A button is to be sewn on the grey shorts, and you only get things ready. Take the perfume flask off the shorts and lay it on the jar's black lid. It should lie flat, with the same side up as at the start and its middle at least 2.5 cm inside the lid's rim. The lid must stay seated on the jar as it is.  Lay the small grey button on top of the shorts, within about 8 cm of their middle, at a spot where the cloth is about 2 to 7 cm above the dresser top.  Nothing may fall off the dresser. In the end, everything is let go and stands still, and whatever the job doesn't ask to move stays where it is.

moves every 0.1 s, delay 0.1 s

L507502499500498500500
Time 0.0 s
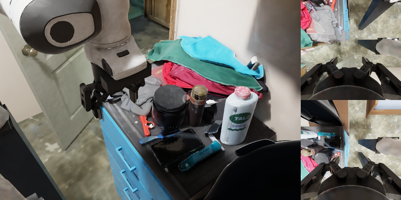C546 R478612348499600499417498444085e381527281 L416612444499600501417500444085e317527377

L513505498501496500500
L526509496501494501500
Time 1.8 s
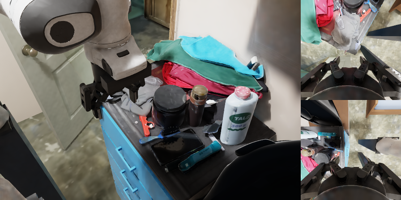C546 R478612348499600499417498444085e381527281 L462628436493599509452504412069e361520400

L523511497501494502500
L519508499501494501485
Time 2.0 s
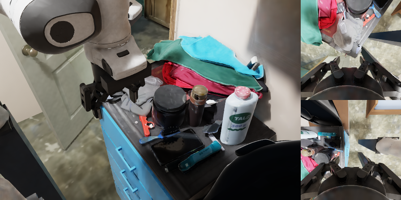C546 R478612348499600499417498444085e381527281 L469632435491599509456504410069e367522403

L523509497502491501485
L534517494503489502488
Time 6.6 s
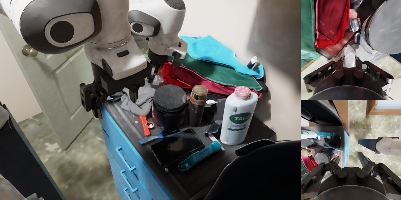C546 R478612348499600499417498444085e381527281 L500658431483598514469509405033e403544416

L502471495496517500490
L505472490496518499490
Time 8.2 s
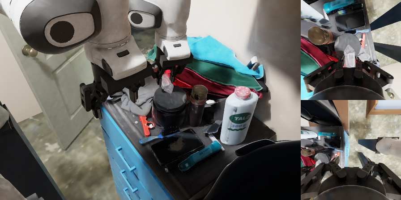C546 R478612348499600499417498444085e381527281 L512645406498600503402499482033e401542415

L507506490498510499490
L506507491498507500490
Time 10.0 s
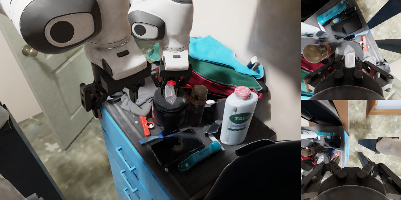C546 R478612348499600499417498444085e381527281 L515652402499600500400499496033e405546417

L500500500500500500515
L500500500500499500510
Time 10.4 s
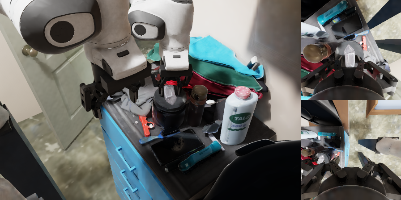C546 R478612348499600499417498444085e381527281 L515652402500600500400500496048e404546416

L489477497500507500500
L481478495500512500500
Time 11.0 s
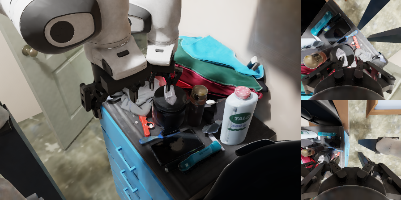C546 R478612348499600499417498444085e381527281 L503646399499600500403499525038e394537415

L468510492500518499491
L469514492499518500495
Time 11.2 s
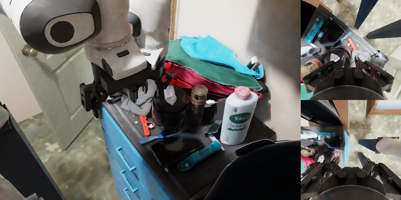C546 R478612348499600499417498444085e381527281 L496648397500600500408500539033e391534414

L475520493499518500488
L478523495499518499491
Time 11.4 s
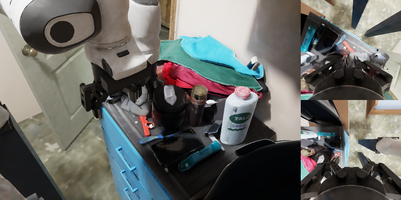C546 R478612348499600499417498444085e381527281 L491652395499600500414499551028e389533414

L483528497500517499493
L486532497500516499500
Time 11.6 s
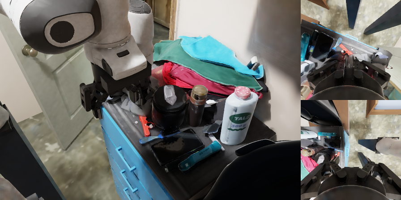C546 R478612348499600499417498444085e381527281 L487657394500600500421500562020e389533415

L493526498500511500500
L496525500500509500500
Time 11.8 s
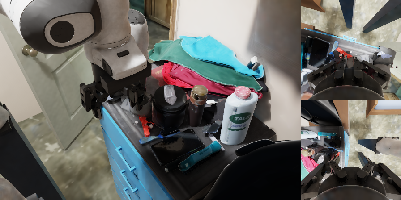C546 R478612348499600499417498444085e381527281 L485664394499600499427500569020e390534416

L499523500501510499500
L499524499500509499500
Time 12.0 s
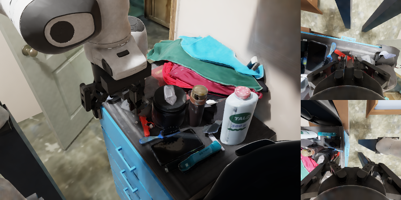C546 R478612348499600499417498444085e381527281 L485668394500600500433500574020e393537418

L498522500499507500500
L499510502500504500500
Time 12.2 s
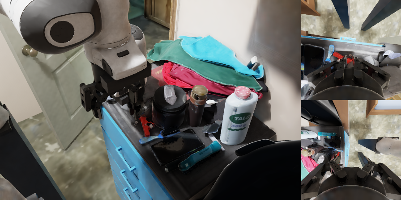C546 R478612348499600499417498444085e381527281 L484673394499600500437500577020e395539419

L500507500500503500500
L500508499500504500500
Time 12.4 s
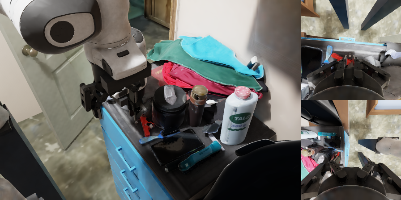C546 R478612348499600499417498444085e381527281 L484674394499600500438500578020e396539420

L500511499500503500500
L500510501500503499500
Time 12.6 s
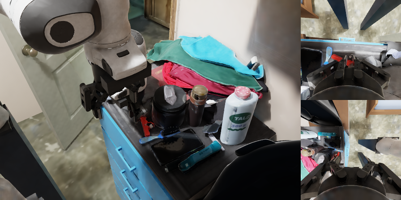C546 R478612348499600499417498444085e381527281 L484676394499600500440500580020e397540420

L500507500
L499506500500503500500
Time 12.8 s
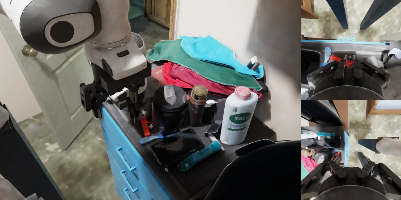C546 R478612348499600499417498444085e381527281 L484678394500600500442500581020e398541420

L499508500
L500506500500502500500
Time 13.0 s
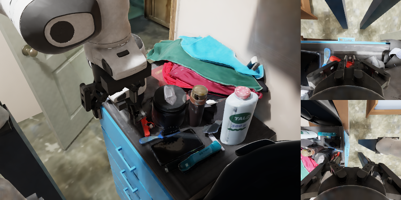C546 R478612348499600499417498444085e381527281 L484679394499600500443500582020e398542421

L501503500
hold
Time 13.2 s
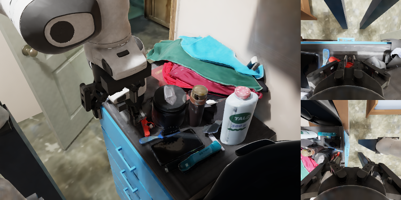C546 R478612348499600499417498444085e381527281 L484680394499600500444500583020e399543421

hold
hold
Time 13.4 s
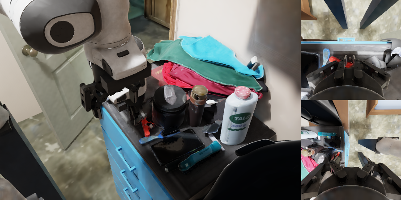C546 R478612348499600499417498444085e381527281 L484680394499600500444500583020e399543421

hold
L500503500
L500506500
L501505500
L501503500
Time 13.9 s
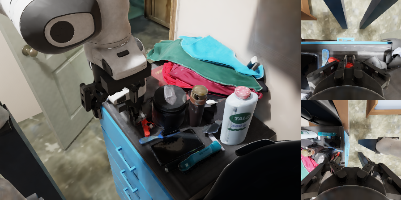C546 R478612348499600499417498444085e381527281 L484682394499600500444500583020e400543421

L501502500
L500503500
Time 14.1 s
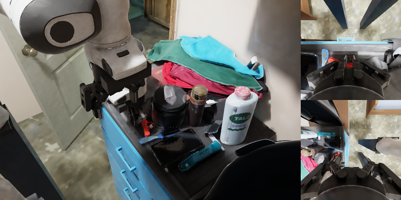C546 R478612348499600499417498444085e381527281 L484682394499600500444500583020e400544421

L500504500
L501503500
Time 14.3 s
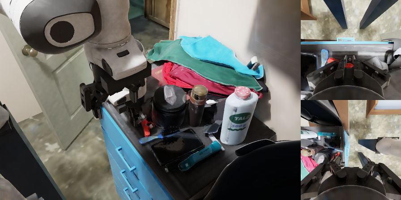C546 R478612348499600499417498444085e381527281 L484683394499600500444500583020e400544421

L501503500
L501504500
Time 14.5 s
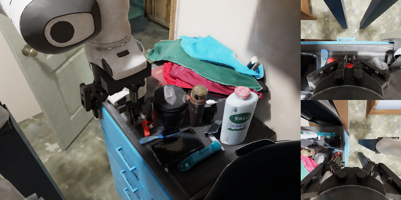C546 R478612348499600499417498444085e381527281 L484683394499600500444500583020e400544421

L500505500
L500506500
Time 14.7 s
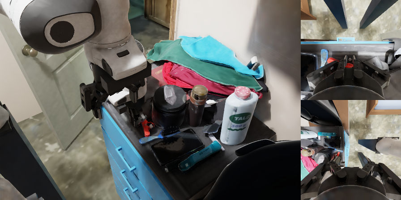C546 R478612348499600499417498444085e381527281 L484683394500600500444500583020e400544421

L500507500
L500508500
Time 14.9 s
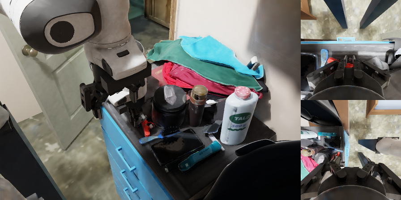C546 R478612348499600499417498444085e381527281 L484683394500600500444500583020e401544421

L500500500
L500500500
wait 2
L500500500500500500479
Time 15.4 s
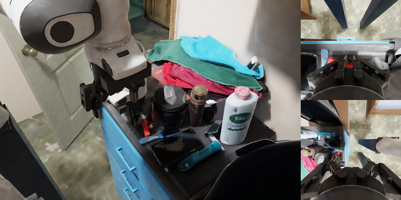C546 R478612348499600499417498444085e381527281 L484683394500600500444500583020e401544421

L500500500500501500479
L500500500500500500482
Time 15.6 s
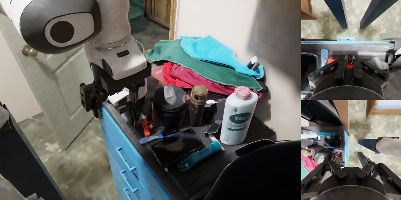C546 R478612348499600499417498444085e381527281 L484683394500600500445500583014e401544421

L499500500500499500490
L499500500500500500490
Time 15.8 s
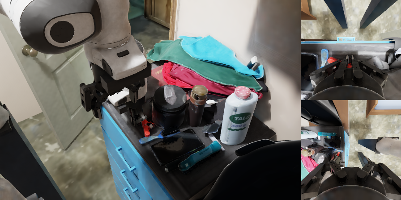C546 R478612348499600499417498444085e381527281 L484683394500600500444500583010e401544421

L499500500500501500490
L499493500
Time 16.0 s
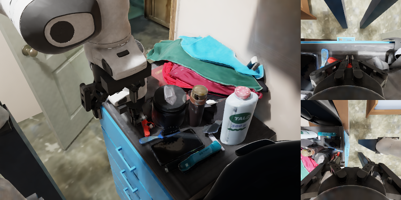C546 R478612348499600499417498444085e381527281 L484683394500600500445500583010e400544421

L499485500
L500471503503499498490
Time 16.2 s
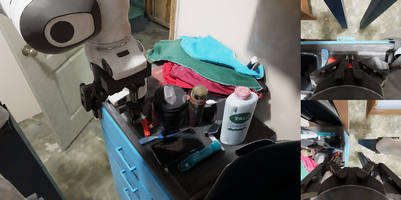C546 R478612348499600499417498444085e381527281 L484681394500600500445500583010e399543420

L499462506505499496490
L497459514508500493490
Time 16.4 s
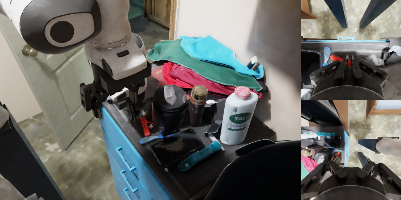C546 R478612348499600499417498444085e381527281 L485673395503600504444499583010e395538418

L495461522510500491490
L496476531512500489490
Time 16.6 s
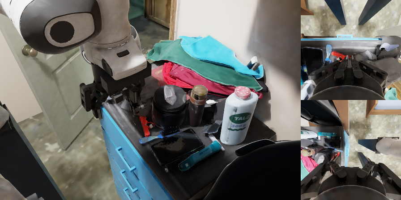C546 R478612348499600499417498444085e381527281 L484665400509599510444496583010e389533414

L496490531511500489490
L498500523508500492490
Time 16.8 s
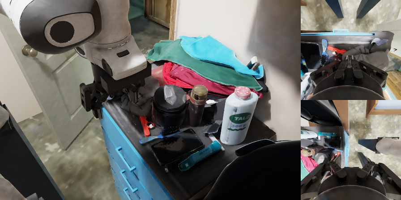C546 R478612348499600499417498444085e381527281 L483662406516597519444493583010e385530412

L500502519506499494490
L502501516506499494490
